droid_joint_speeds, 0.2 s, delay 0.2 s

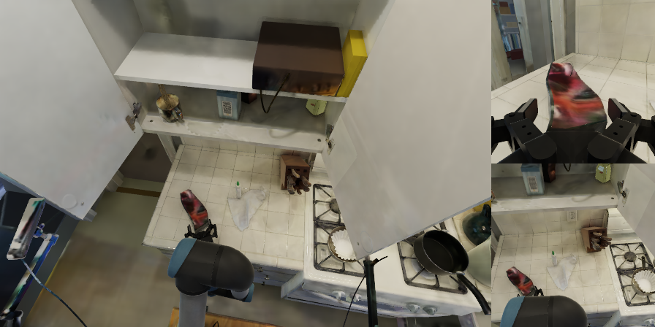R joints -183 -52 145 -257 -60 -8, 487 230 82, 86 45 -24, 46 -89 0, 85. Camera 155 -43 1186, 53 8 -84, 15 -99 0

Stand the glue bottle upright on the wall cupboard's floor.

[0.00, 0.00, 0.00, 0.00, 0.00, 0.00, 0.00]
